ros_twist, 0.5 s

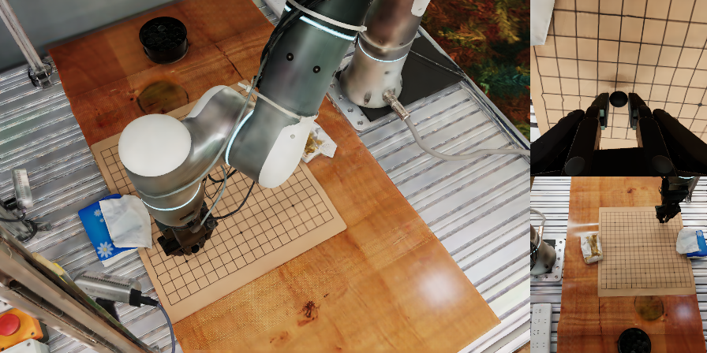R 601 204 38, -1 0 -100, -99 -11 1, 19. Camera 637 556 991, -23 -40 -89, -88 47 2

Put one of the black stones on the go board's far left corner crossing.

twist: {linear: {x: 0.001, y: 0.007, z: -0.010}, angular: {x: 0.00, y: 0.00, z: 0.00}}
gripper: {position: 0.000}
